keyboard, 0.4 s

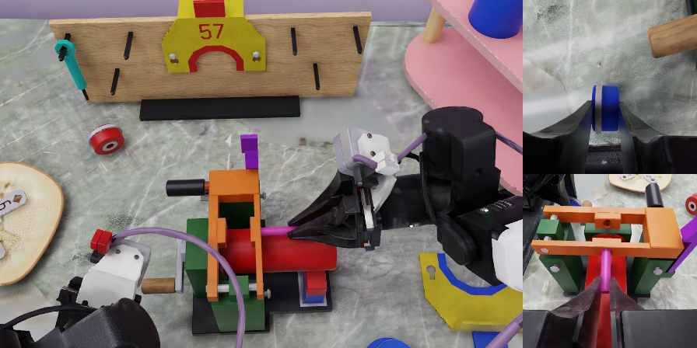R 38 542 248, -99 16 -5, -5 -3 100, 9. L -201 636 150, -1 77 63, 95 20 -23, 28. Camera 706, -1 86 51, 100 1 0

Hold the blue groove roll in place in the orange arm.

R> x9 L> r1 w1 x12
